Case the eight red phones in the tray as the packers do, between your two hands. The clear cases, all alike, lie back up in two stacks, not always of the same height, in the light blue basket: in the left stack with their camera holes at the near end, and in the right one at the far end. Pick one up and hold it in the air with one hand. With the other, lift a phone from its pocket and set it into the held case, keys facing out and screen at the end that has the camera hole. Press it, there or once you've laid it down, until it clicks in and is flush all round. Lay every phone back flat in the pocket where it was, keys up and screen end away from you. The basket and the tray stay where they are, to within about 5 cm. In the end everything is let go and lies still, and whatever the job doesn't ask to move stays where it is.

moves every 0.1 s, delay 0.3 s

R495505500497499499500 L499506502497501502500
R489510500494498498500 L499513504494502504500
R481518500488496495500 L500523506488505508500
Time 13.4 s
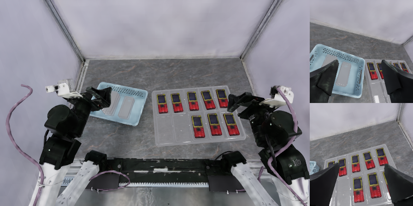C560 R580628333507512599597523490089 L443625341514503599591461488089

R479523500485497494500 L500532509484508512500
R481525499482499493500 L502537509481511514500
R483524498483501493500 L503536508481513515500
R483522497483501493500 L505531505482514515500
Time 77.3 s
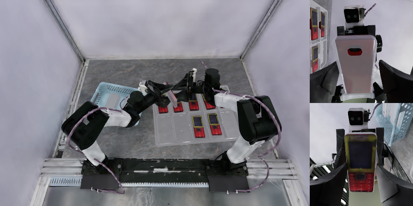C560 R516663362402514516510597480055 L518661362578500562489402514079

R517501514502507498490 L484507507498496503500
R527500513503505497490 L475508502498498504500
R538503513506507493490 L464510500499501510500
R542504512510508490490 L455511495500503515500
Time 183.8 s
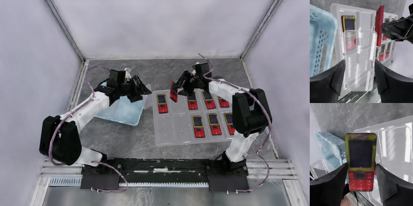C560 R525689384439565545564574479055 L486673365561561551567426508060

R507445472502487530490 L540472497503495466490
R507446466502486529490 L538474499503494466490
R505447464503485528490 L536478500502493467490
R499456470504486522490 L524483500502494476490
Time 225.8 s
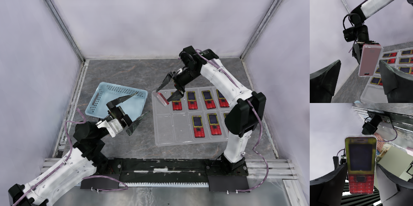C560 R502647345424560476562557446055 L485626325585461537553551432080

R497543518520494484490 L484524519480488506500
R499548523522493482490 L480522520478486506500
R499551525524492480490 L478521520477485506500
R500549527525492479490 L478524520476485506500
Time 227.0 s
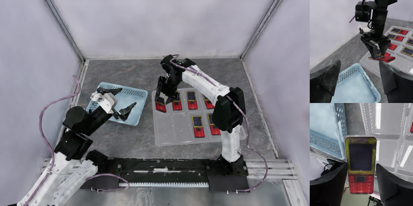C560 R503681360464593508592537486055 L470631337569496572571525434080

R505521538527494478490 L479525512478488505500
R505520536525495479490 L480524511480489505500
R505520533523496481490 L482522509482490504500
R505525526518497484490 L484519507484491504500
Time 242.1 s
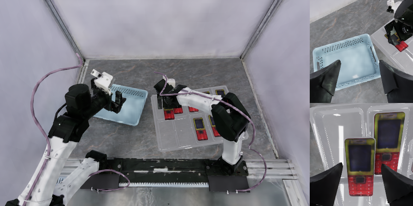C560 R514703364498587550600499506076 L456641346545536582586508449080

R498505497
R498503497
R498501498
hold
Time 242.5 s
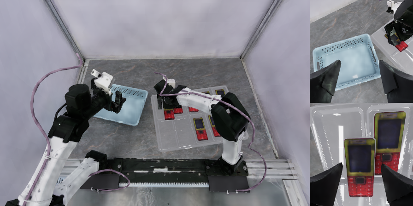C560 R514704364498587549600499506076 L456641346545536582586508449080

hold
hold
R500500500500500501471
R500500500500500500471
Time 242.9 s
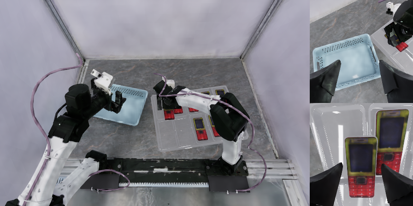C560 R514704363498587549600499506076 L456641346545536582586508449080

R500500500500500500479
R500499500500500501489
R500499500500500501490
R500499500500500500490
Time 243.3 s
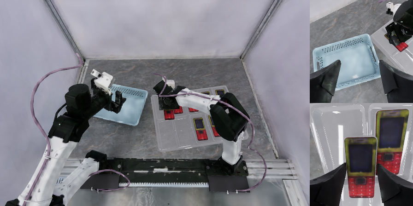C560 R514704363498587549600499506058 L456641346545536582586508449080

R500494500
R500488500
R498482503500499500490
R495476505
R488476511500498501490
R481479517501497501490
R480488517500496501490
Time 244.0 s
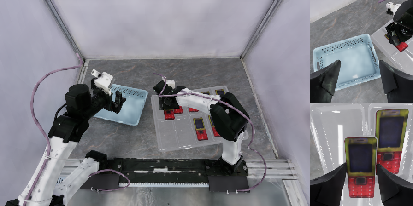C560 R514704363499587549600498506058 L456641346545536582586508449080

R483495514498496499490
R486498509498495499490
R486496509498495499490
R489497506499496500490
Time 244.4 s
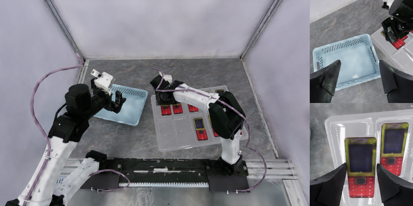C560 R509699368497586550600500506058 L456641346545536582586508449080

R491498504499496501490
R494503501499496501490
R494507501500496501490
R494511501500497501490
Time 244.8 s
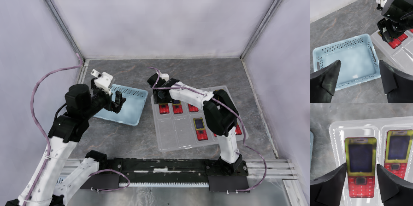C560 R506701371498587549600498508058 L456641346545536582586508449080

R495514500500497501490
R496513500499497500490
R495510500500497501490
R494508501500497501490
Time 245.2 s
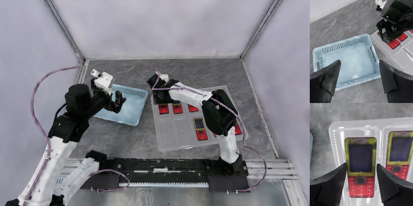C560 R506703371497587549600499508058 L456641346545536582586508449080

R494506501500497501490
R494505501500497501490
R495505500500497501490
R495504500500497501490
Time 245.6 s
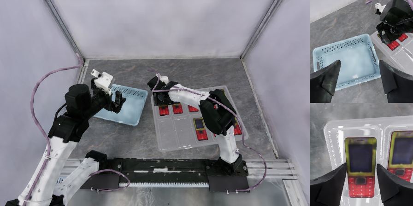C560 R506706371498587549600498508058 L456641346545536582586508449080

R495504500500497501490
R495502500500497501514
R496501500500497501511
R496501499500497501509
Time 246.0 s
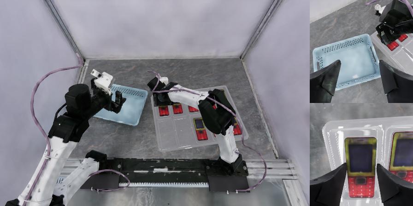C560 R506708371498587549600498508058 L456641346545536582586508449080

R497501499499497500500
R497501498499497500500
R497500498499497500500
R497500499
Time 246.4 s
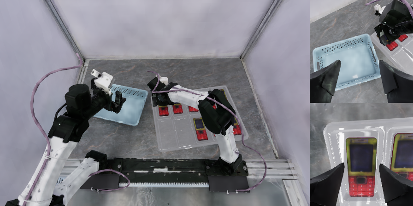C560 R506708372497587550600499508069 L456641346545536582586508449080

R497500499
hold
hold
hold
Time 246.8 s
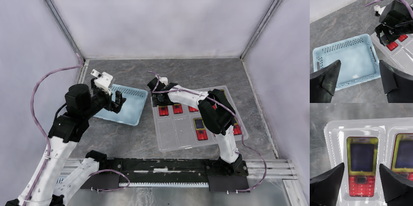C560 R505709371496587549599499510069 L456641346545536582586508449080

R499498501
R500498502
R499497502
R499497502
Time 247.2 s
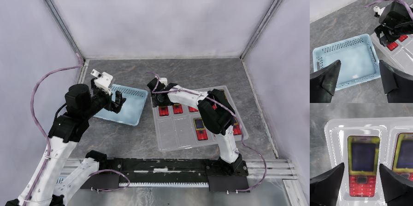C560 R505709371496587548599499511069 L456641346545536582586508449080

R500498501
hold
hold
hold
R501490500
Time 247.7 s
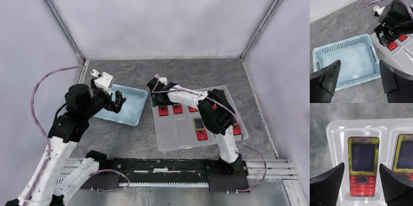C560 R505708371495587549599499511069 L456641346545536582586508449080

R501481500
R502475494
R503471487
R507476475500502500500
R507475467501503501500
R508481469502504502500
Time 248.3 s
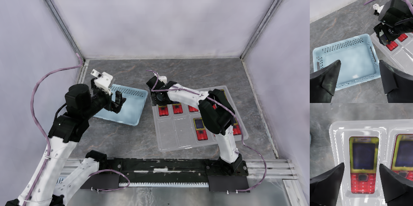C560 R505706371496588548599498511069 L456641346545536582586508449080

R509489475502505501500
R509497487502505501460
R509502496503505500460
R507502500504504501472
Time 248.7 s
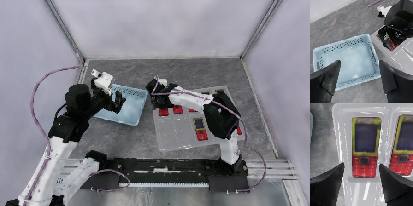C560 R505702362495588546599499513069 L456641346545536582586508449080

R504502503505504502500
R503505503505503502500
R502507503504503502500
R503512503504503501500
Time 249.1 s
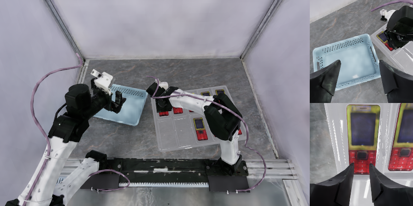C560 R506705359497589545599498511029 L456641346545536582586508449080

R503518503503503501500
R504517501503503500500
R504513501502503500500
R505502500502503500500
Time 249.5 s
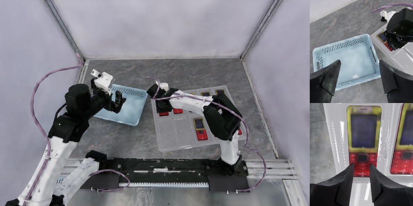C560 R506707360495588547599499511029 L456641346545536582586508449080

R505490500501503500500
R505479501501503500500
R505467502501503500500
R503457508501503500534
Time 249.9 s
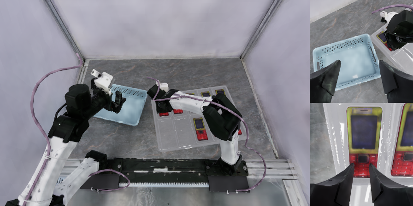C560 R506708360495588548599499511029 L456641346545536582586508449081

R503450513502503501534
R505460511502503501524
R509475504
R513488499
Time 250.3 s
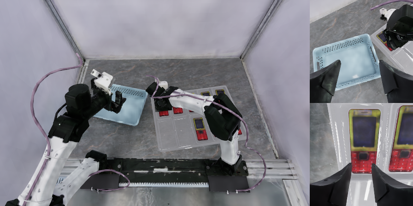C560 R505702361496588547599499511050 L456641346545536582586508449081

R511490499
R508489501
R507489502
R506489502
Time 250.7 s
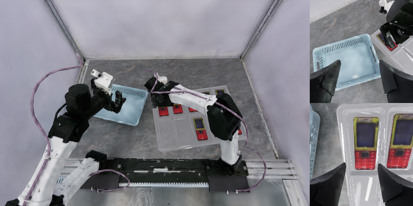C560 R504696362496588548599499510062 L456641346545536582586508449081

R504489502
R503493501
R502499500
R502504500
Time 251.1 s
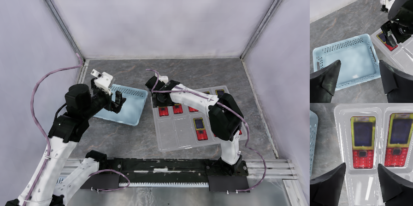C560 R506695363496588548600499509062 L456641346545536582586508449081

R502505500
R502505500
R502505500
R502505499
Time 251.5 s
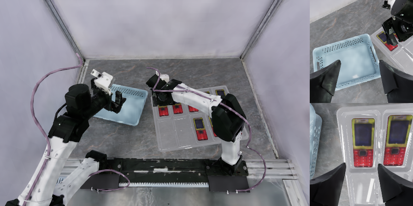C560 R506692363495587549600500509062 L456641346545536582586508449081

R501505499
R501504499
R500503500
R500503500
R508496495501500500500
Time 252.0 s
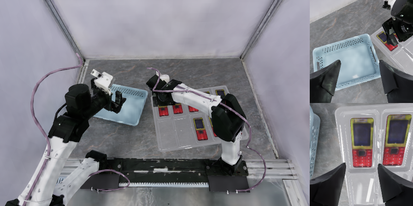C560 R506693363496587549600499509062 L456641346545536582586508449081

R516490491503500500500
R529476484507501501500
R535456483512501503500
R539442483517501505500
R541439484518501505500
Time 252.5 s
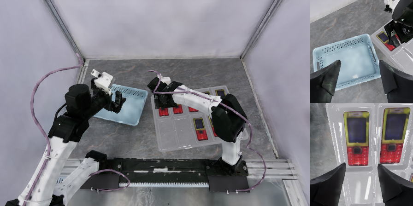C560 R510696359500588547600496509062 L456641346545536582586508449081

R544446482517501504500
R546452481515500502500
R548456478514500500500
R549457476513500499500
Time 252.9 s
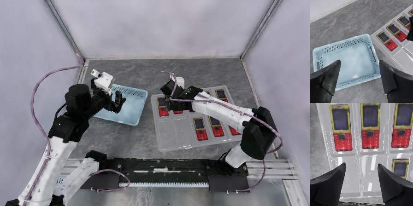C560 R524681352497582558600499506062 L456641346545536582586508449081

R547460477512500498500
R545464478511501497500
R539472481508501496500
R534479483506500496500
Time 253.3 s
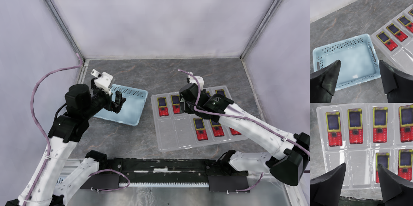C560 R538666345495572570600502505062 L456641346545536582586508449081

R527486487504500496500
R522490490503499496500
R512494494502499496500
R506498498500499497500
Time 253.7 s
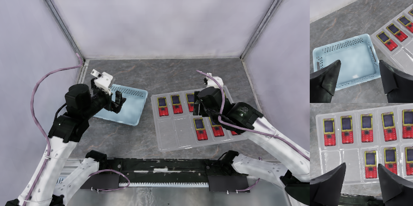C560 R550656339496564577600502503062 L456641346545536582586508449081

R502501500500499497500
hold
hold
R499500502
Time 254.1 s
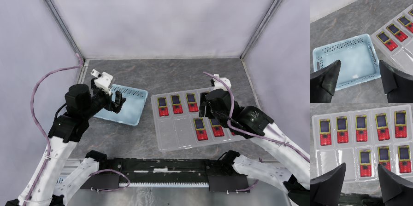C560 R554654337497562578600501503062 L456641346545536582586508449081

R499500502
R498500501
R498500501
R498500501
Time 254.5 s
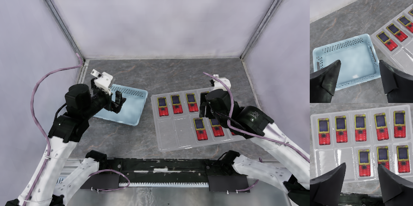C560 R554654337498562578600499503062 L456641346545536582586508449081

R499499501
R499499501
R499499501
R499499501
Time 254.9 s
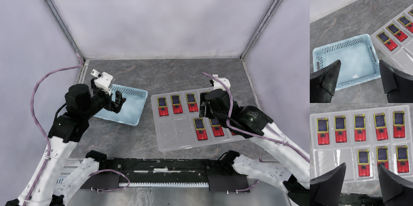C560 R554654337498562578600498503062 L456641346545536582586508449081

R499499501
R499499501
R499499501
hold
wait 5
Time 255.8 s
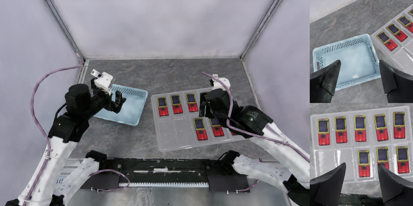C560 R554654337498562579600499503062 L456641346545536582586508449081

done
